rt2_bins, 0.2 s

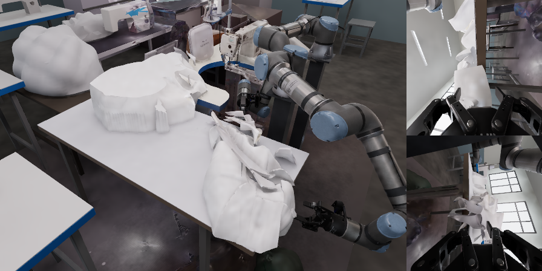R 168 450 -5, -44 89 -11, 2 14 99, 46. L -283 842 -52, 95 25 19, 19 5 -98, 88. Camera -351 1600 810, 44 -66 -61, -83 -56 1

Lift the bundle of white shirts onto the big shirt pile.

0 128 128 128 128 128 128 232 137 130 129 129 127 128 0
